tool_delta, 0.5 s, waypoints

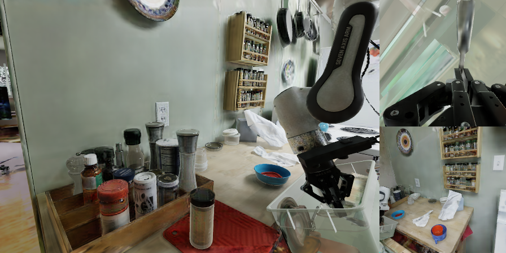R 395 305 429, 33 87 -36, -92 38 9, 7. Camera 307, 0 19 98, 100 -1 0

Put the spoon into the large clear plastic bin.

R497497507500498500494
